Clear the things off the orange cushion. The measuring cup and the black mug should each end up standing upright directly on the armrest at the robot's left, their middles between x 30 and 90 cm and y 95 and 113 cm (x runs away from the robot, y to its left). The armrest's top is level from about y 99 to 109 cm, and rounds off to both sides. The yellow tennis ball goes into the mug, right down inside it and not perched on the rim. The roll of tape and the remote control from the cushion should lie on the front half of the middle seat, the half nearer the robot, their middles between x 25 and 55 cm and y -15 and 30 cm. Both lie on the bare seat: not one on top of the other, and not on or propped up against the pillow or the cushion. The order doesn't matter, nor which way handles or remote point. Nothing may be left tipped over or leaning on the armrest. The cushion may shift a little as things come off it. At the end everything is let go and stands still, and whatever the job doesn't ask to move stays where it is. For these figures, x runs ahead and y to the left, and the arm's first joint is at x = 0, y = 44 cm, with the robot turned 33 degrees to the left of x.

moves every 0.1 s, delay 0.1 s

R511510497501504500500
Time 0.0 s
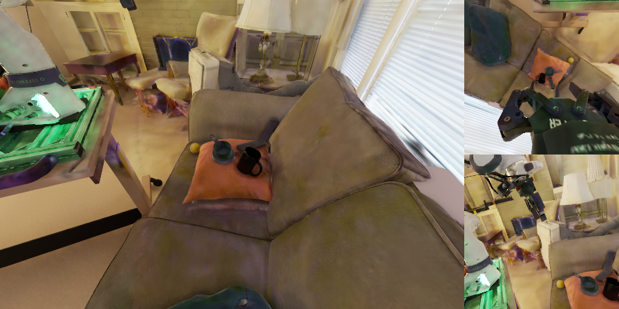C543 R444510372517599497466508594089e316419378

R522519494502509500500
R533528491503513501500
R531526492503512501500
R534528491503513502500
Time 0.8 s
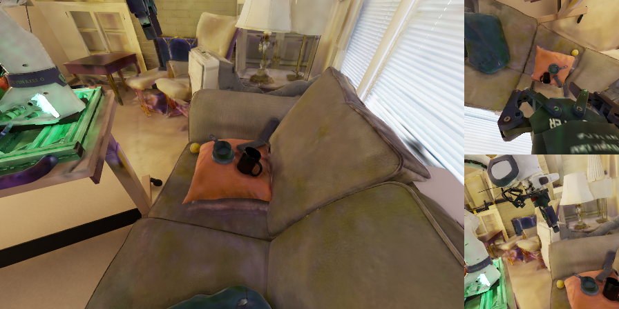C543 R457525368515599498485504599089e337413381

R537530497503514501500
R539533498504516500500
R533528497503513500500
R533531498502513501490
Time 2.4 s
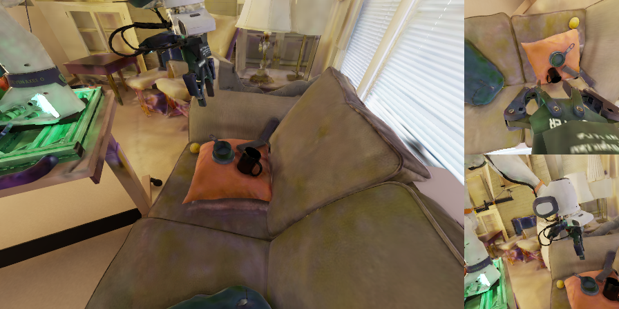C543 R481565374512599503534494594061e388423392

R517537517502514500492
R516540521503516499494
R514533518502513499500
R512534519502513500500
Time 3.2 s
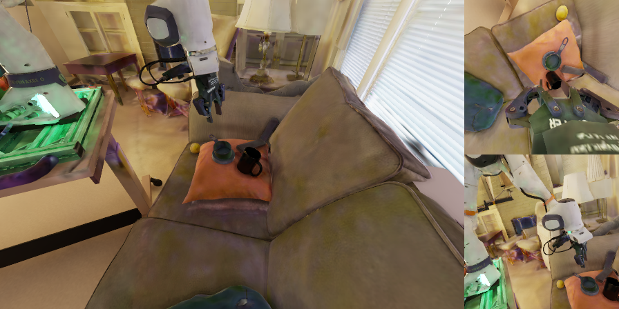C543 R483586386511599504556490582053e403435398

R505533525503515499500
R503536529503516499500
R503530524502513500500
R501530525502513500500
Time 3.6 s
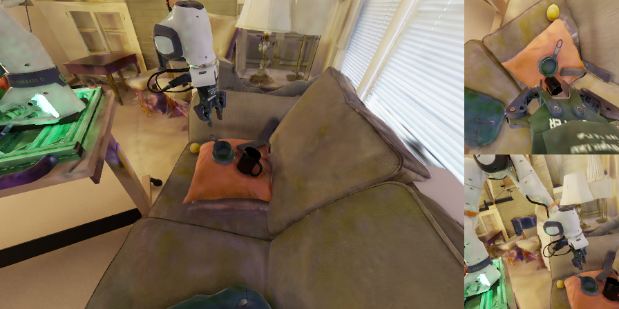C543 R483594393511599505564489576053e407440400

R500531526502515499500
R499532529503516499500
R500528525502513499500
R499525523502512499500
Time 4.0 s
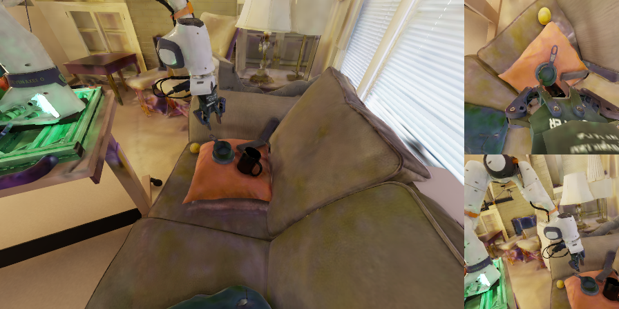C543 R480603400511599506573488567053e411446403

R500521520502511499500
R500518518502510499500
R501515515502509499500
R502512513501508499500
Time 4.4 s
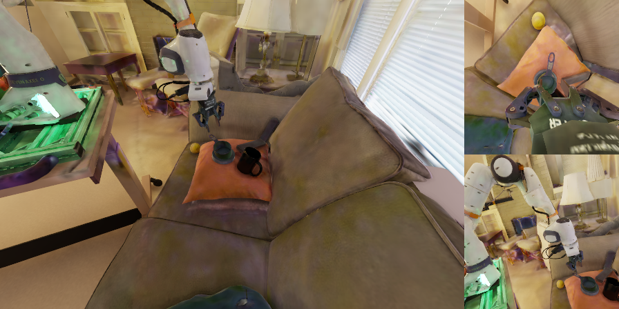C543 R478609406511599507579487560053e414450405

R502510511501507499500
R502508509501506499500
R502507509501506499500
R502507509501506499500
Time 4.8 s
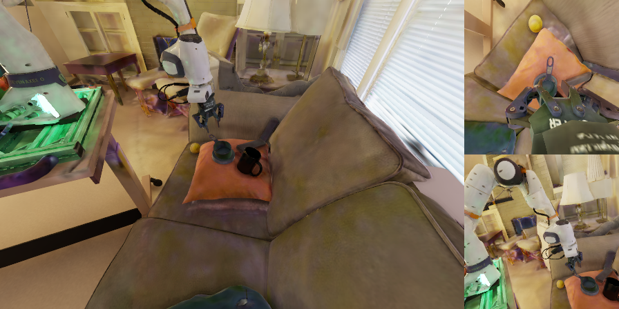C543 R477612409511599508582487556053e415453406

R502507509501506499500
R503506507500505499500
R503504505500504499500
R504503503500503499500
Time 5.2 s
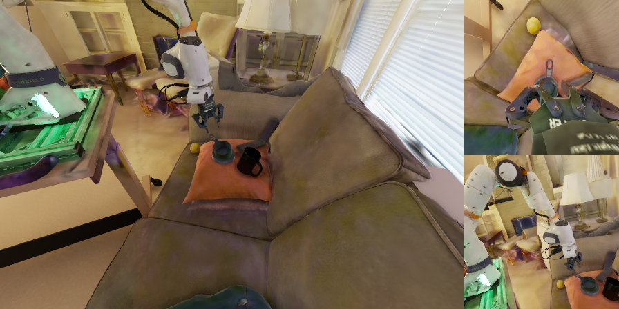C543 R477614411511599508583486554053e416454407

R504501502500503499500
R504501502500503499500
R504501502500503499500
R504501502
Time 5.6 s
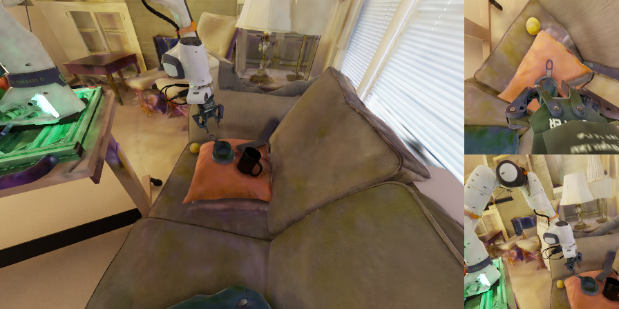C543 R477614411511599508584486553053e416454407

R502501501
hold
hold
hold
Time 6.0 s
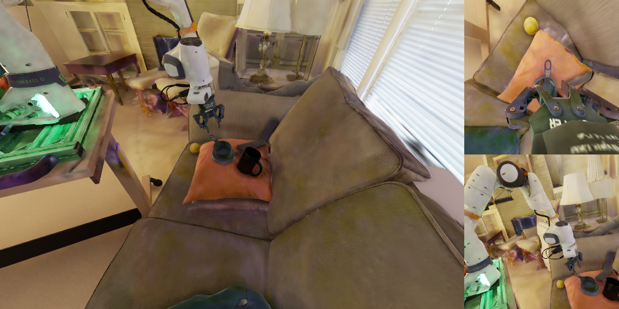C543 R478615412512599508585486551053e417456408

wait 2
R501513500
R502524501500498500500
R502531501
R502534502
R503531501
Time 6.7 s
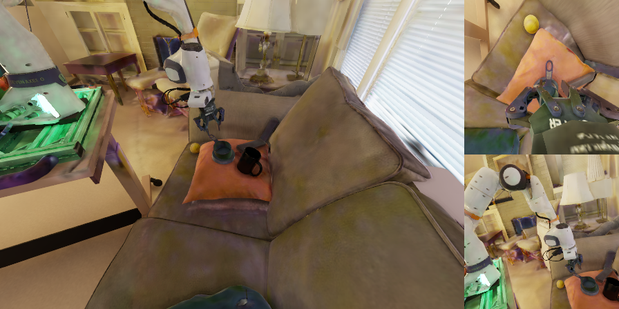C543 R477620412512599507585486552053e418459408

R505525501
R506519500501497499500
R506514501502497499500
R504512501502496499500
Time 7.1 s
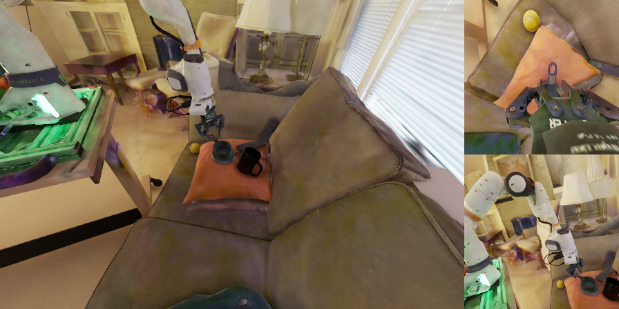C543 R477627412512599506585487551053e421466408

R503510501502496500500
R503510500502496500500
R503510500501497500500
R503508501501497500500
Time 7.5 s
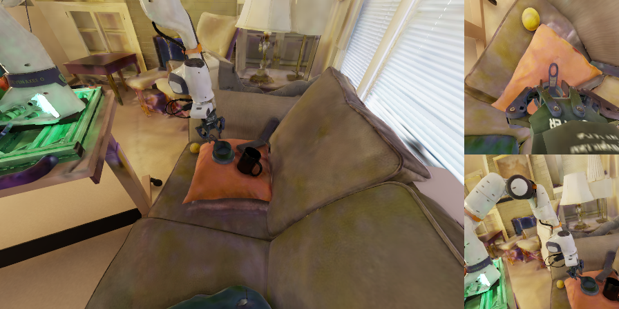C543 R478631412512599506585486551053e423469407

R503505501501497500500
R502503501501497499500
R502501501501496499500
R501500501501496500500
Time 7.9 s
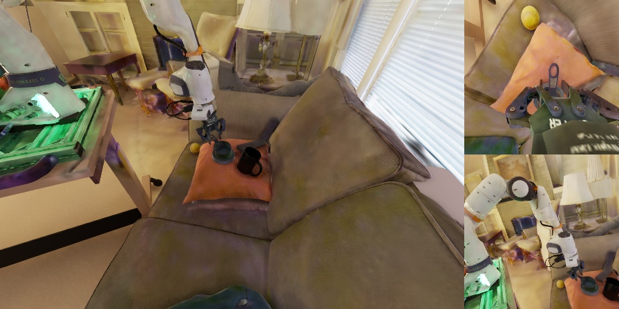C543 R478632412513599506585486551053e423471407

R501500501502496500460
R501500500502497500460
R501500499501498500460
R501500498500499500460
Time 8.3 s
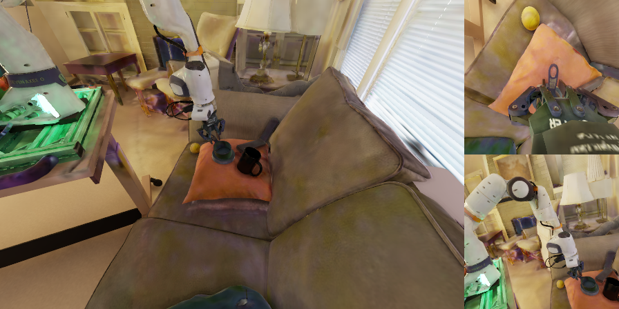C543 R479632412512599508584485553030e423471406

R500500500500499500469
R499500502500500500478
R499500502500500500479
R499500502500500500479
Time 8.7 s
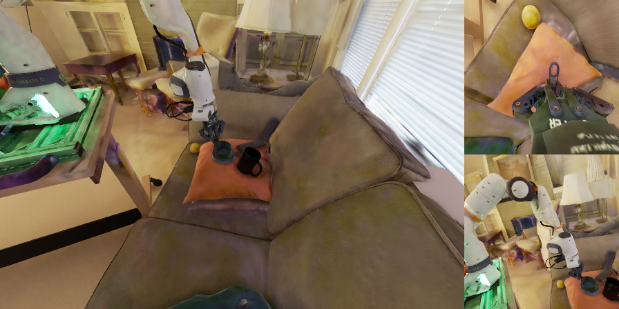C543 R479632412513599508583485554021e423469406

R499500502
R499500502
R499500501
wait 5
R497478506500498501490
R496456511499496501490
R492452524499495502490
R487453534499494503490
R482459540498495503490
R482471529498497503490
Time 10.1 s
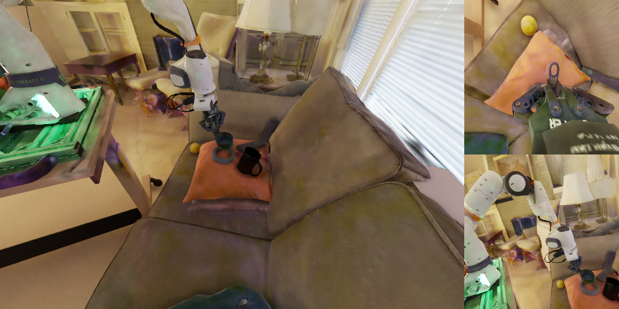C543 R479622423512599509578485560021e419463412

R482477527497497503490
R483480526498497503490
R484480530498497503490
R487481524498499503490
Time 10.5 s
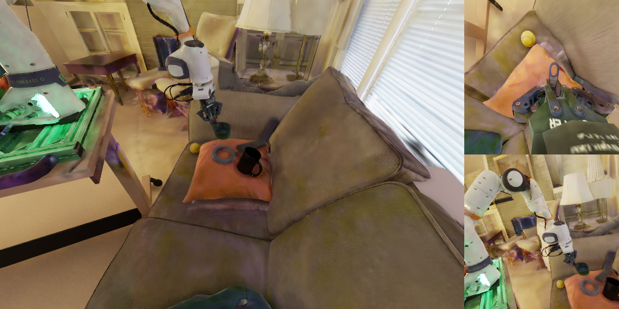C543 R475619433511599508575486565021e414460421

R487480527498499503490
R487479529498498503490
R486478534498497503490
R489480526498498502490
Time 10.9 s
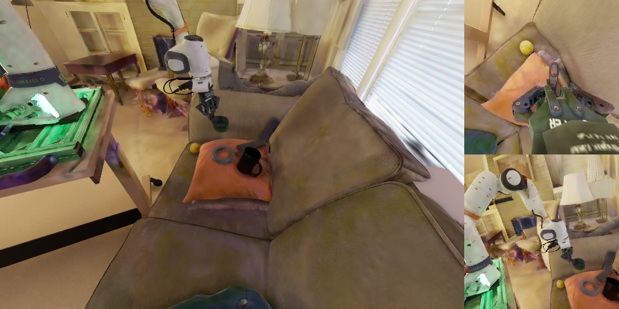C543 R471616445509599507571489569021e408458429

R489480528498499502490
R490480530498498503490
R489479535498498503490
R493480529
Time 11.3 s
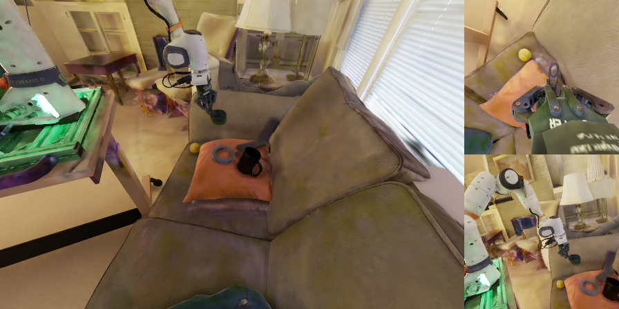C543 R468614454508600506568490572021e403456435

R493480532499499502490
R493480533499498502490
R493480537498497502490
R495481530
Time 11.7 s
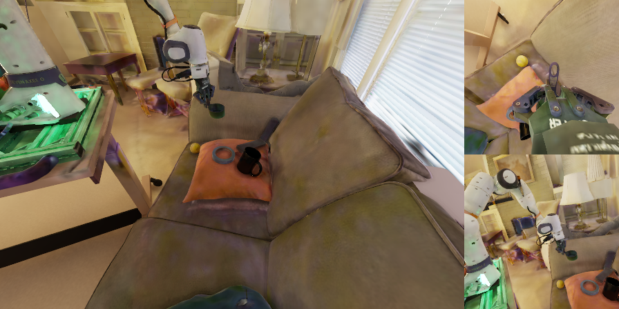C543 R464611467507600506564492576021e397455440

R494481532498499502490
R494481534498498502490
R493480539498498502490
R496481531
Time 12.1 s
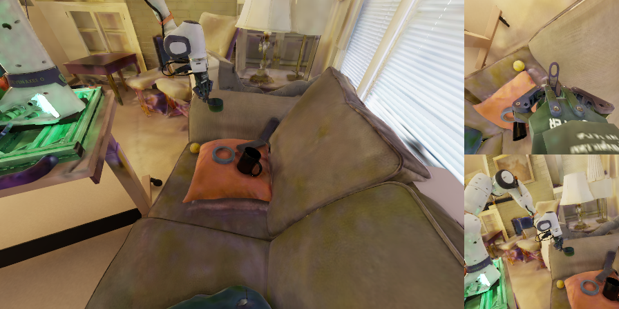C543 R462608478505600505560493580021e392455444

R495482533498499502490
R495482534498498502490
R494482539498497502490
R497484531498498502490
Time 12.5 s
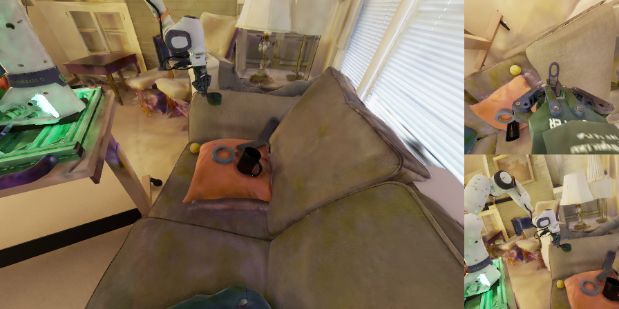C543 R458604489504600505556494583021e388455447

R496486533498498501490
R496488535497498501490
R496489540497498501490
R498492533497499501490
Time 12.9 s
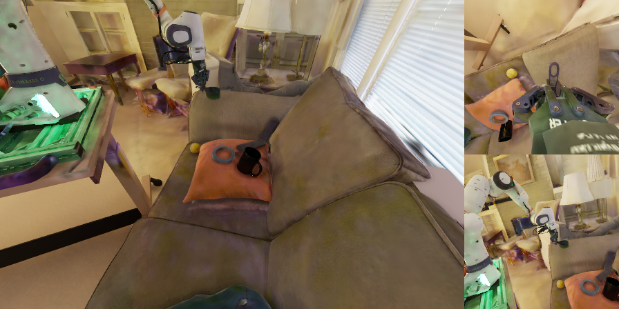C543 R456602499503600504552495585021e385455449

R498494535497498501490
R498496536496498501490
R498496540496497501490
R500497535497498500490
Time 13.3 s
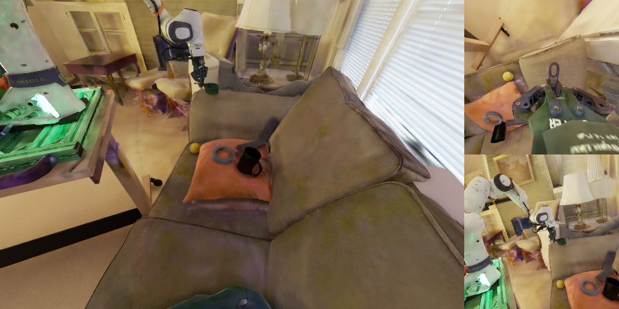C543 R452600510501600504548497588021e383458452

R501503531497499500490
R502508525497500500490
R502510521497500500490
R503510519497500500490
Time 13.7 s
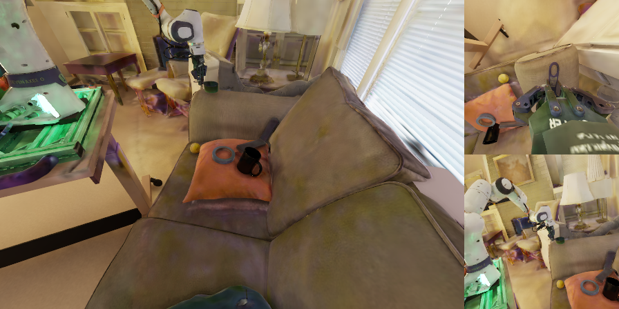C543 R450602520500600503544498590021e382464455

R502508517
R502505515
R502502512498501500490
R502502509
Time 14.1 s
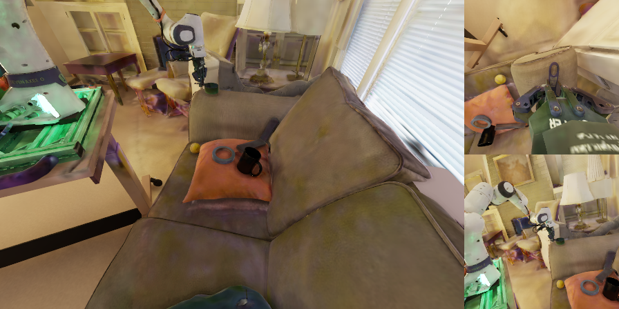C543 R450606523500600502543498590021e383468457

R502502506
R502504504
R501502504
R502501504
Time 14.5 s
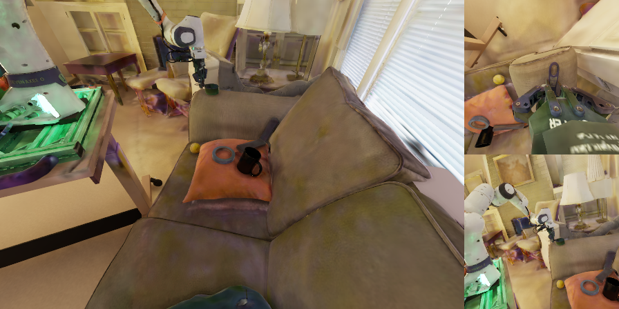C543 R450608524500600501542499591021e383470458

R502500504
R501499503
R501499503
R501499503
R501499503
R501499503
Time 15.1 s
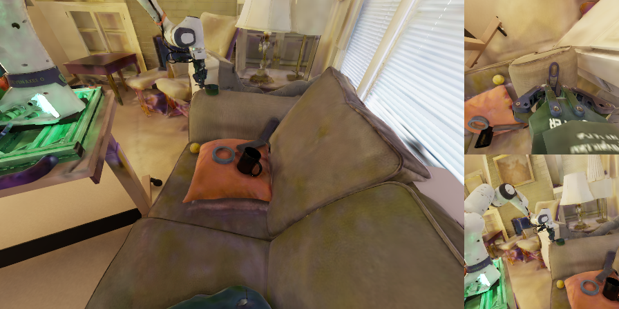C543 R450608524501600501542499591021e383471458

R501499502
R502499501
R502499500
R502499499
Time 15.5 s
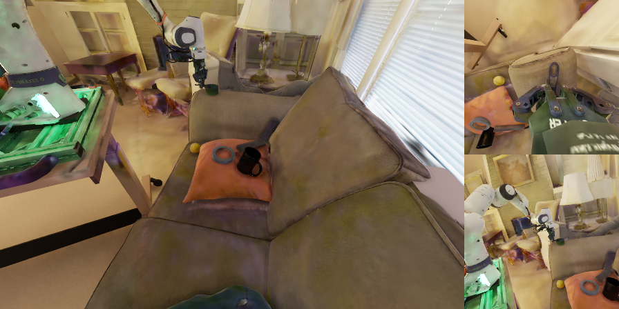C543 R450608525500600501544500590021e383472458

R502499499
R501499498
hold
hold
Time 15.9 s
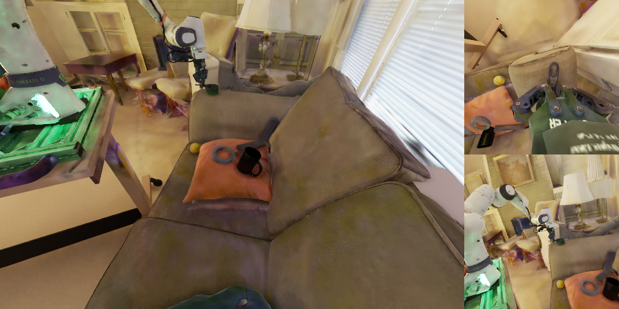C543 R451608525500600500544500590021e383472458

hold
hold
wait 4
R499499499500500500524
R499499499500500500524
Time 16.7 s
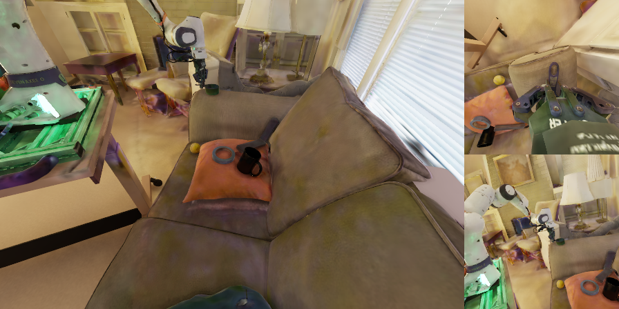C543 R451608525500600500544500590021e383472458

R499499499500500500524
R499499499500500500516
R499499499500500500507
hold
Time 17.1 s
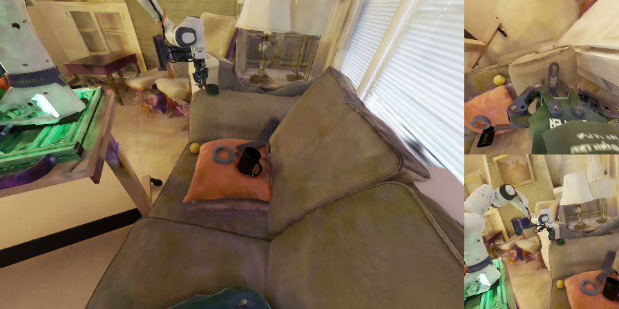C543 R451608525500600500544500590045e383472458

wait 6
R502476496500498501500
R504454492500496501500
R510455479500494502500
R513464467500493503500
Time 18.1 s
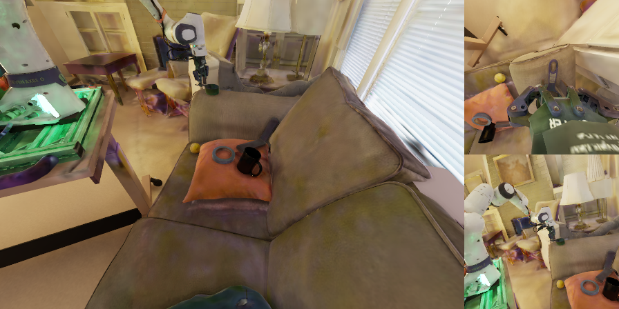C543 R453601524502600500543500590045e383468457

R516479456500492504500
R513492462501493504500
R514498462501492503500
R515500464502492503500
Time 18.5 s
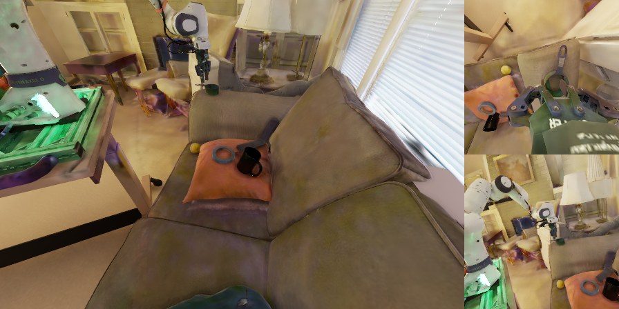C543 R459595511499600498539502592045e385460452

R517500464502491503500
R515500473503492502500
R517500472504492502500
R518501471504492501500
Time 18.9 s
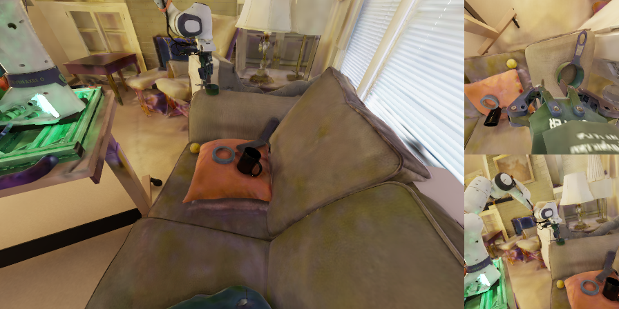C543 R463596501497600497534504594045e388458449

R521502467504492501500
R518502474504493501500
R519503473504493501500
R520504472504492501500
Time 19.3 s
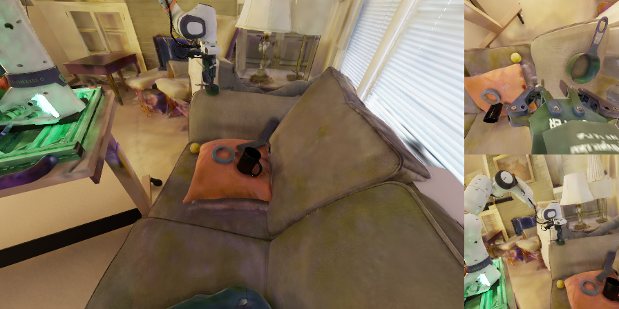C543 R469597489496600498529504596045e393456444

R522506468503491501500
R519505475503492501500
R520506474504493501500
R521507473504492501500
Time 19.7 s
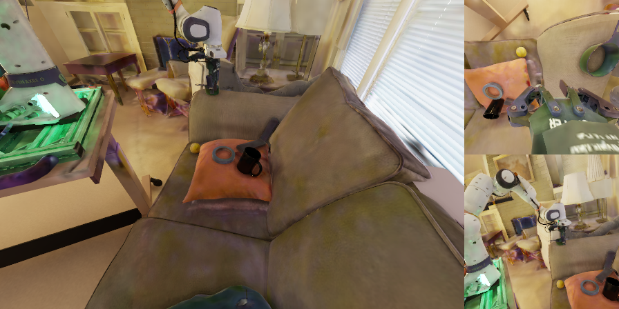C543 R474598478494600497524504597045e397456440

R524509469504492501500
R521508475504493500500
R523510474503493500500
R524511472503492500500
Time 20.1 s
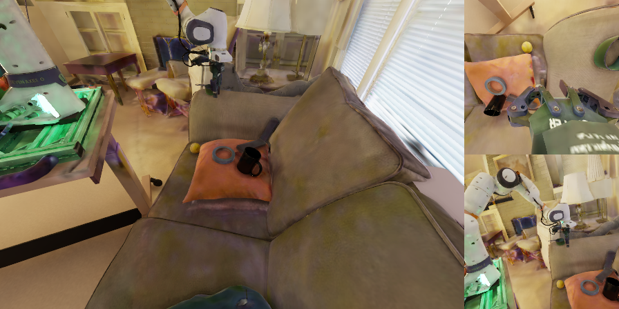C543 R479599468493600498519504598045e401456436

R526513469503491500500
R523514475503493500500
R525515473503493500500
R527516472503492500500
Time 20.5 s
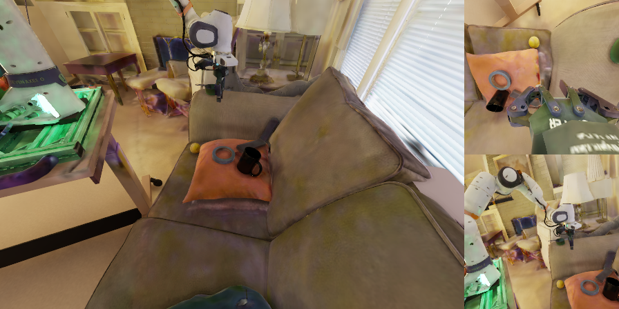C543 R484601457492600497514504599045e405457432

R531517469503492500500
R529515477503493500500
R531516476504493500500
R532516474504492501500
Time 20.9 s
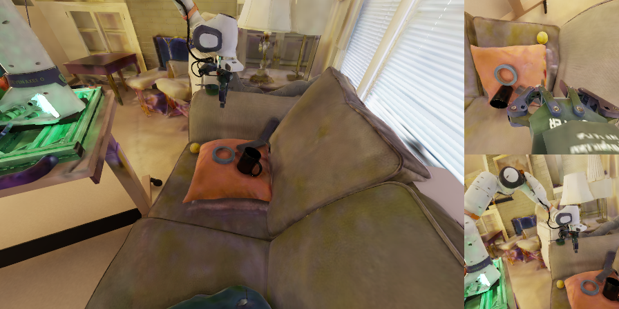C543 R489603446491600497510504599045e409458427

R533517470503492501500
R529516476503493501500
R529516475503493501500
R530517474503492502500
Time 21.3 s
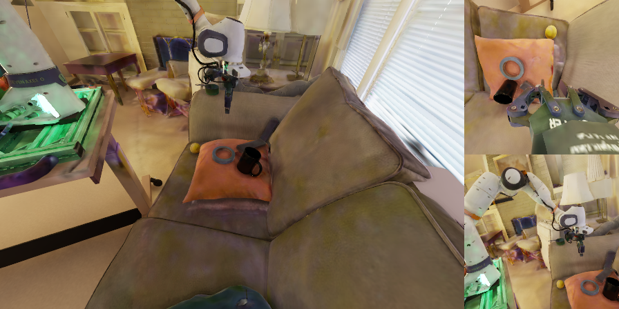C543 R495605436491600497505503600045e414461423

R532517469503492502500
R529516475503493502500
R530517473503493502500
R531517472504492502500
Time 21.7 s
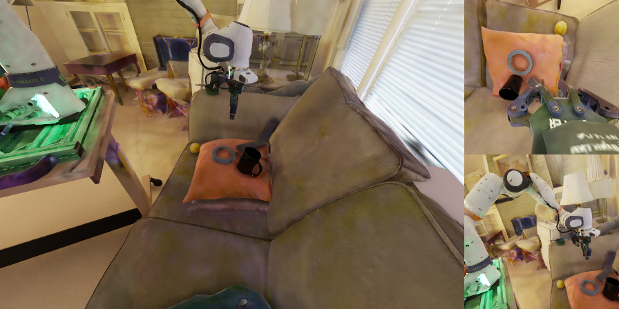C543 R500607426489599496500504600045e418465418

R533518469504492502500
R529517475504493501500
R530517473503493501500
R530518471503492501500
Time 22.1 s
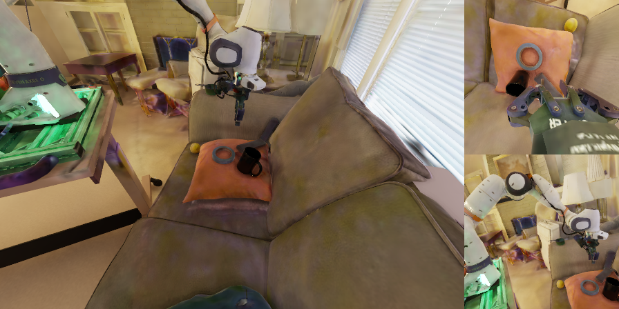C543 R506610415488599496495503600045e421470413

R532518469503492501500
R529517474504493501500
R528517476504494501500
R525516480504494501500
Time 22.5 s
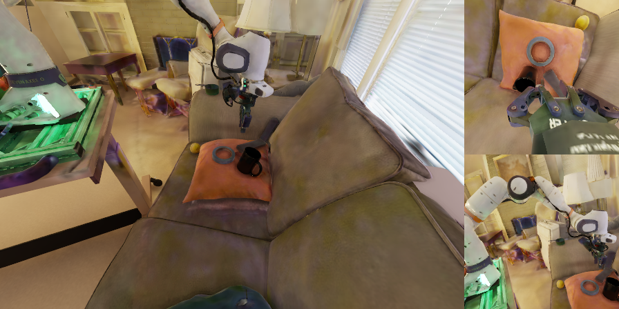C543 R511612406487599496490503599045e424475408

R524515483503494501500
R522514487503494500500
R520514489503495500500
R517513492504495500500
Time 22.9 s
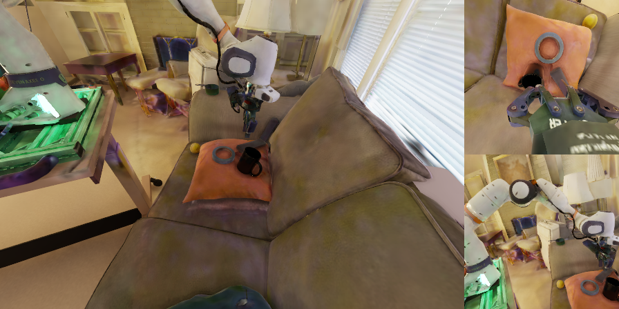C543 R515613400486599495487503599045e426479404

R516512493504496500500
R515511493504496500500
R515511493503496500500
R514511494503496500500
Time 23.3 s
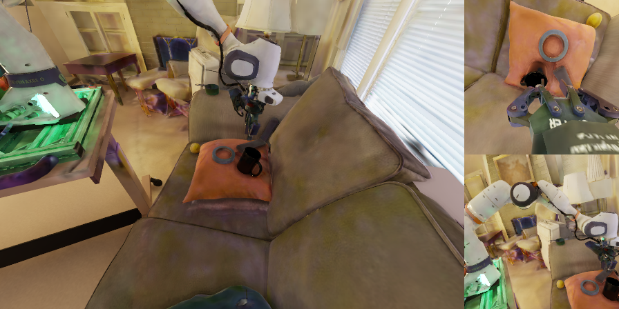C543 R517614397486599495485503599045e427482403

R513511496503497500500
R511510498504497500500
R510509500504497500500
R509509500504497500500
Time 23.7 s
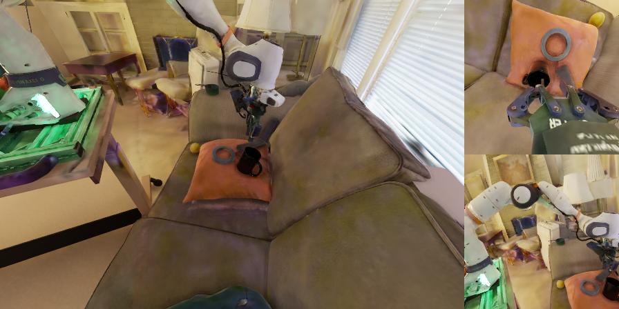C543 R518615396486599495485503599045e427483402

R508508501504497500500
R508508501503497500500
R509507501503498500500
R510503501
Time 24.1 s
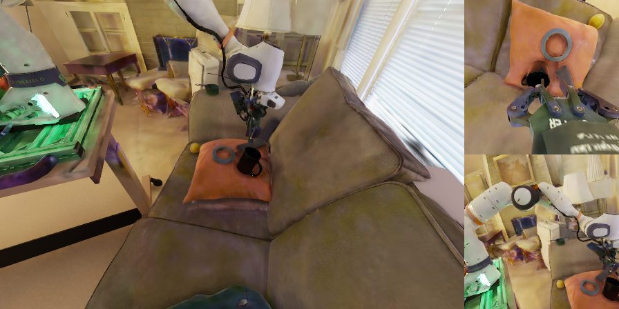C543 R518617396485599497483501599045e427485400

R510499502
R507497503
R504497503
R500498502
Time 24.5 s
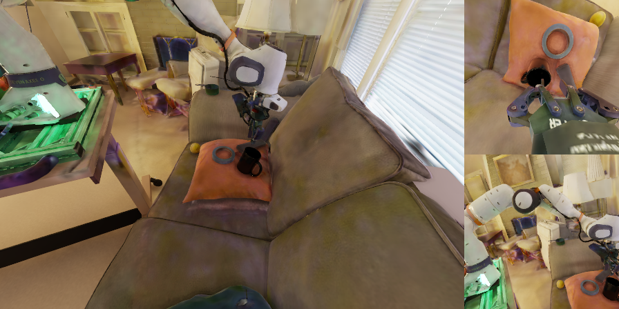C543 R520617396486599498482499598045e428488399

hold
R497500499
R497500499
R498500499
R498500499
R498499499
R498499499
R498499499
R498499500
R498499500
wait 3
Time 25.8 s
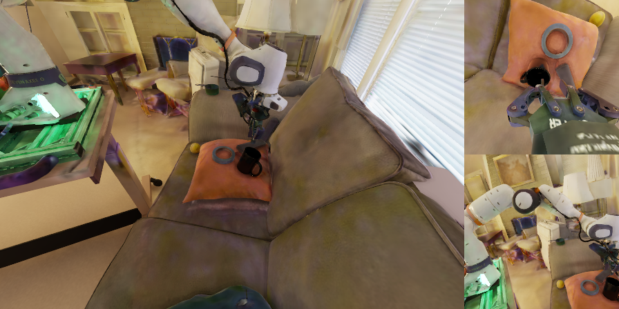C543 R520617396485599498482499598045e428488399

hold
R500498499
R500498499
R500498499
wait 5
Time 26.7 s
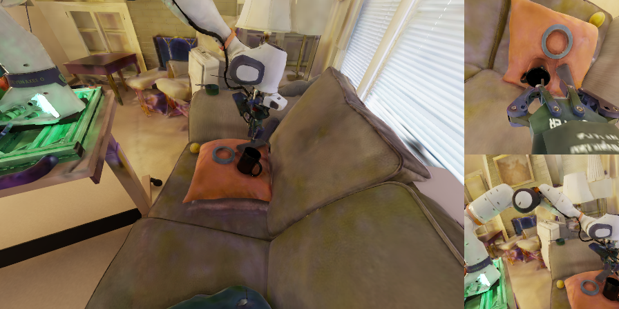C543 R520617396485599498482500598045e428488399

hold
R500515500
R499526500
R499532500
R501536501
R505535502
